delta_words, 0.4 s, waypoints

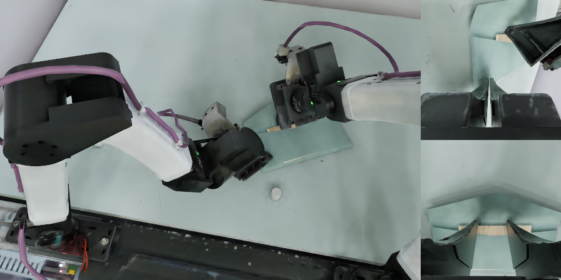R 181 669 450, -19 80 56, 94 0 33, 46. L 118 669 348, 51 57 64, 60 -77 21, 0. Camera 689, 0 87 50, 100 0 0

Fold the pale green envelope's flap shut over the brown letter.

R right 2 down 4 near 5 tipnear 2 tipright 1 L left 8 down 12 near 3 tipnear 1 tipleft 3
